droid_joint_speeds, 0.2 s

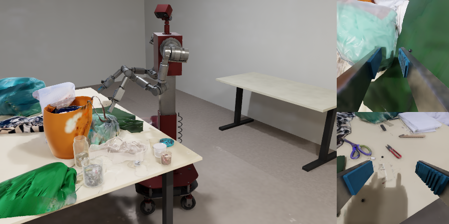R joints 115 -87 72 77 -6 -53 -158, 525 -376 108, 76 0 -65, 0 -100 0, 74. L joints -96 -111 139 -88 48 102 -44, 427 233 129, 49 37 -79, 18 -93 -32, 30. Torso joints 305. Base. Head 51 47. Camera 367 2261 843, -16 -93 -34, -98 17 0

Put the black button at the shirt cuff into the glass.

[0.00, 0.00, 0.00, 0.00, 0.00, 0.00, 0.00, 0.00, -0.49, 0.12, -0.08, 0.61, -0.92, -0.24, 0.86, 0.59, 0.000, 0.000, 0.000, 0.00, 0.00, 0.00]
